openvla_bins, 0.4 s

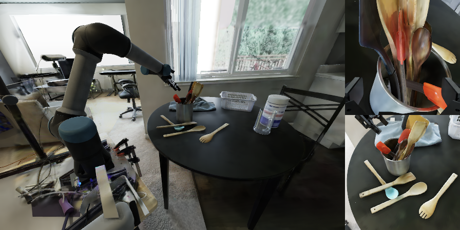R 42 -196 968, 67 74 -12, -34 16 -93, 85. Camera 496, -3 -89 -46

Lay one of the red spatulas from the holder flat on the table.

128 127 128 128 128 128 243
